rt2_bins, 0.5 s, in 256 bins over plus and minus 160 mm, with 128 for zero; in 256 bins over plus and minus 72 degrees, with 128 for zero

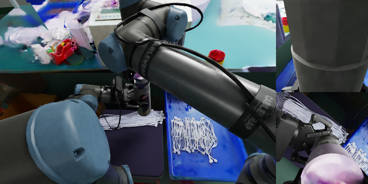R 435 61 229, 0 1 -100, 64 -77 0, 78. L 440 49 80, 16 -93 -34, -98 -17 0, 78. Camera 1 0 700, 60 11 -79, 7 -99 -9

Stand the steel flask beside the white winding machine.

0 128 128 104 128 128 128 142 128 128 128 128 128 128 147
